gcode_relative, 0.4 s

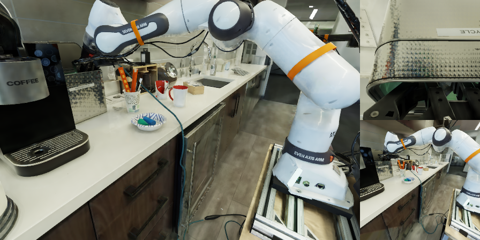R 893 197 183, 56 8 -82, -12 99 1, 24. Camera 86 637 351, 48 -77 -41, -84 -55 5

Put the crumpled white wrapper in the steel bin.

G91 G1 X-0.3 Y0.0 Z-0.3 A0.0 B0.0 C0.0 S0.0
